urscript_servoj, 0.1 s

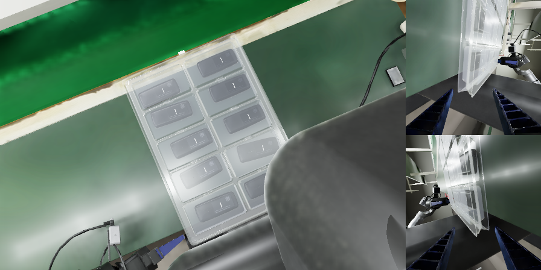R joints 26 -38 3 -83 -111 80 -128, 59 -195 46, 16 89 -42, -11 -40 -91, 67. L joints 31 38 -5 -86 113 75 129, 55 186 47, 17 -89 -42, 12 -40 91, 67. Camera 145 78 899, 14 -6 -99, -39 -92 0
servoj([0.4562, -0.6620, 0.0481, -1.4405, -1.9320, 1.3995, -2.2363]) # right
rq_move(90) # right
servoj([0.5328, 0.6634, -0.0855, -1.4981, 1.9677, 1.3050, 2.2542]) # left
rq_move(91) # left

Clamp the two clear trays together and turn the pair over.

servoj([0.4644, -0.6418, 0.0482, -1.4041, -1.9432, 1.4151, -2.2929]) # right
servoj([0.5328, 0.6392, -0.0862, -1.4555, 1.9787, 1.3233, 2.3100]) # left
